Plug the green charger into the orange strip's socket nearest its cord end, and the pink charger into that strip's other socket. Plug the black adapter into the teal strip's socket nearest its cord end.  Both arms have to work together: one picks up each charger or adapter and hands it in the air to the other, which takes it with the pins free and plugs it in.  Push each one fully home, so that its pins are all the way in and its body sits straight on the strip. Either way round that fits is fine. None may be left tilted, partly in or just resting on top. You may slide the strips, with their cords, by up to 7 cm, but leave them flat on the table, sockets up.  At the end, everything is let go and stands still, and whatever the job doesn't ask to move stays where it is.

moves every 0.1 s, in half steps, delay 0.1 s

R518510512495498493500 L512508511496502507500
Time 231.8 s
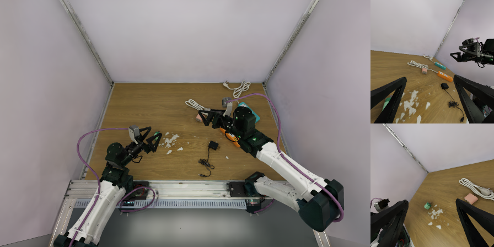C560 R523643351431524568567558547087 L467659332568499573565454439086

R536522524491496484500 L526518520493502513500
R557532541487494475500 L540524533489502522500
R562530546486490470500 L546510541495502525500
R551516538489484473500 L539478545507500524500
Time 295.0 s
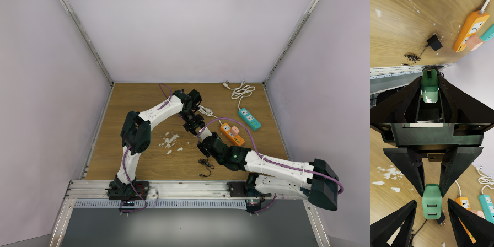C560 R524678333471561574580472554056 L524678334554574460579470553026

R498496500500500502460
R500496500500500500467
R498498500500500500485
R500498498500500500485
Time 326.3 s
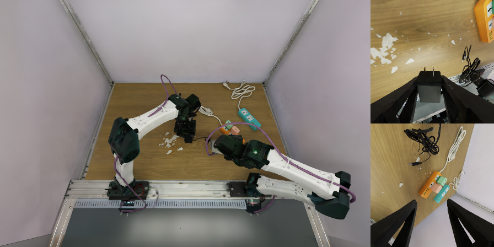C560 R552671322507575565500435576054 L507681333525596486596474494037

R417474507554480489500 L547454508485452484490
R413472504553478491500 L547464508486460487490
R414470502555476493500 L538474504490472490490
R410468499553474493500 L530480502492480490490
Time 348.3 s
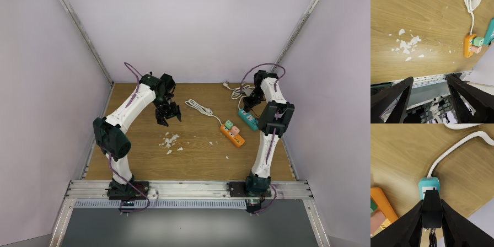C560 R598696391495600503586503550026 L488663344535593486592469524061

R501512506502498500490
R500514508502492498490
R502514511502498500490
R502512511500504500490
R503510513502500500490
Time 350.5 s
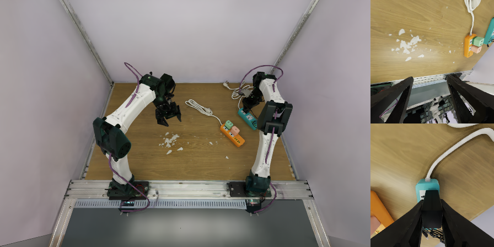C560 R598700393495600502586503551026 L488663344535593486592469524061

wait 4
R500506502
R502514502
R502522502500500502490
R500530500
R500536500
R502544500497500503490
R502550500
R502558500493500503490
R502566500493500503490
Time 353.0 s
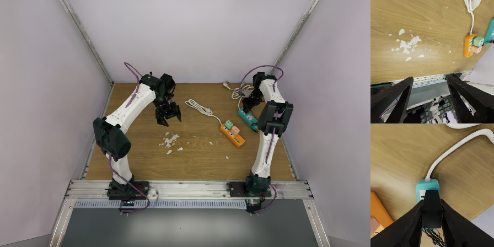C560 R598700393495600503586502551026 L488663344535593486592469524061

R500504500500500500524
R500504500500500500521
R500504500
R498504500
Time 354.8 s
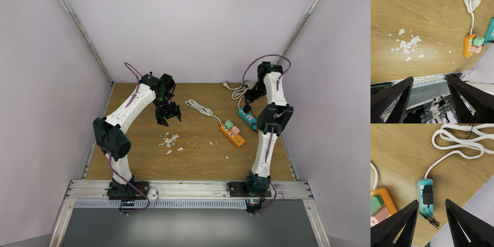C560 R598685396496600508586499551048 L488663344535593486592469524061

R498514483489500502500
R499514487491500502500
R499514487491500502500
R498514489491500502500
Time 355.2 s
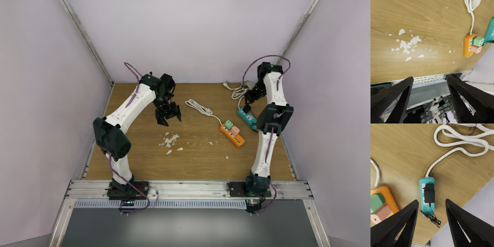C560 R598685395496600507586500551048 L488663344535593486592469524061

R498514489491500502500
R498514489494500501500
R500512492
R499510494
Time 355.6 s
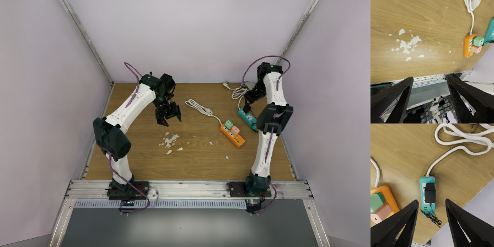C560 R598686394496600505586501551048 L488663344535593486592469524061

R499504496
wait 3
R499502496
R499500496
hold
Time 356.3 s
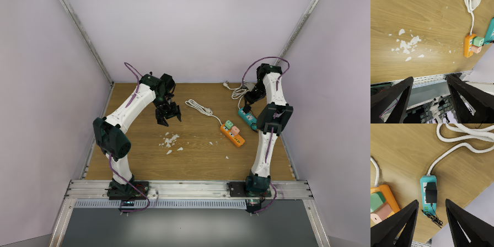C560 R598687393495600504586502551048 L488663344535593486592469524061

hold
hold
hold
hold
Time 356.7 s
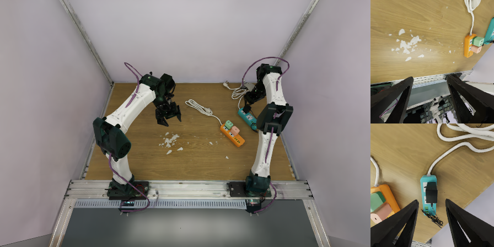C560 R598687393495600504586502551048 L488663344535593486592469524061

hold
hold
hold
hold
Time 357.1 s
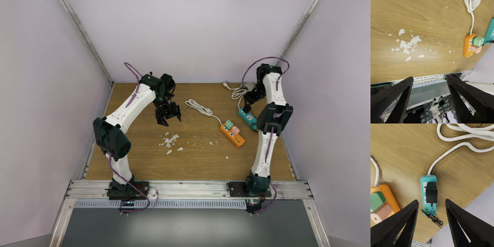C560 R598687393495600504586502551048 L488663344535593486592469524061

done
